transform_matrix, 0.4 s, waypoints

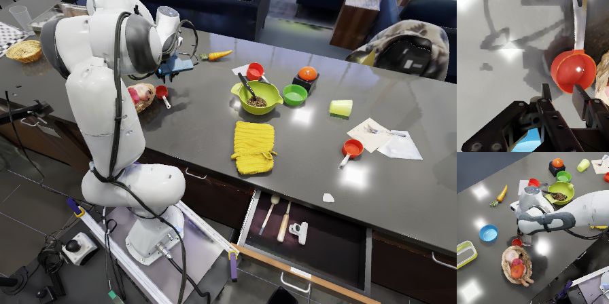R 461 442 97, -5 28 -96, -92 37 16, 31. Camera -36 -342 796, 43 35 -83, 63 -78 0
matrix: -0.398 -0.916 -0.054 0.461 -0.887 0.369 0.279 0.442 -0.235 0.159 -0.959 0.097; gripper: 0.031

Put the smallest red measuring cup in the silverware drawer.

matrix: -0.387 -0.922 0.024 0.457 -0.886 0.379 0.268 0.462 -0.257 0.082 -0.963 0.035; gripper: 0.032
